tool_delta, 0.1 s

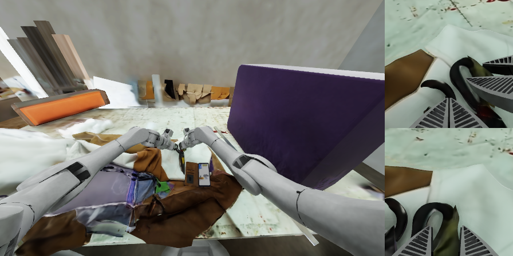R -62 619 667, -24 76 60, 93 1 37, 35. L -136 600 631, 23 76 60, 93 0 -36, 0. Base. Camera 711, 0 55 83, 100 0 0

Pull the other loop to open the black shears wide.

R500500500500500500465 L498501503 B500500500
